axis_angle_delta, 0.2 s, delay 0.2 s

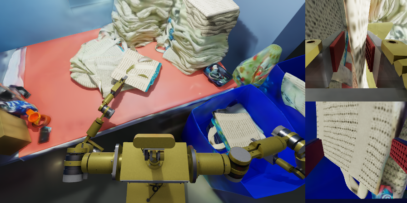R 214 -770 -125, 70 26 -67, -63 -23 -74, 81. L 705 252 86, 90 -38 -23, 13 -27 95, 24. Camera -113 -5 1192, 47 2 -88, 1 -100 -2

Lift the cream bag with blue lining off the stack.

right position: 0.0 0.0 0.0; gripper: 8.3
left position: -0.1 0.1 0.5; rotation: -0.29 -0.96 -0.01 7.3; gripper: 0.0
